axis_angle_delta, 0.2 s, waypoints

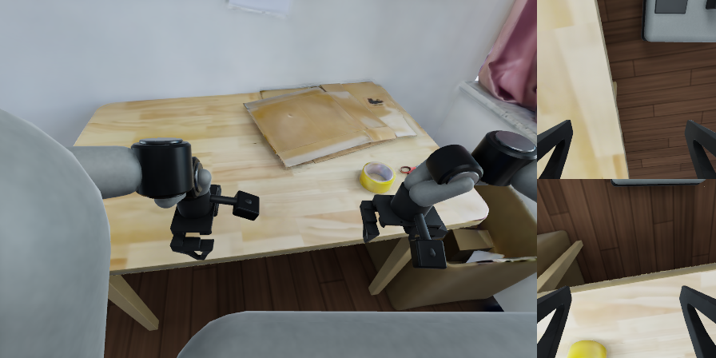R 345 -185 152, -3 2 -100, 2 100 2, 89. L 345 182 158, -2 0 -100, -100 -1 2, 89. Base. Camera 66 62 611, 69 -1 -72, 0 -100 1

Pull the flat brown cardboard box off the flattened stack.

left gripper: 8.9
base: 0.8 -0.5 0.4
